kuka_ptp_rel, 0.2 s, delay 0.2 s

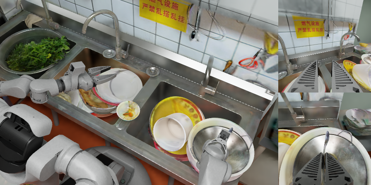R joints -105 -62 50 -117 92 -68 -22, 479 -512 339, 66 -5 -75, -8 -100 0, 9. L joints 84 68 -5 -163 -85 28 46, 476 64 509, 87 -42 -26, -43 -90 1, 45. Camera -174 -462 1418, 53 30 -79, 50 -86 1

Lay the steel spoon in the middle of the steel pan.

R: PTP_REL {A1 -0.17, A2 -0.12, A3 0.10, A4 0.00, A5 0.12, A6 0.18, A7 -0.05}
R: GRIP(0.0)
L: PTP_REL {A1 -0.05, A2 -0.27, A3 0.00, A4 -0.01, A5 0.05, A6 0.29, A7 -0.02}
L: GRIP(46.4)
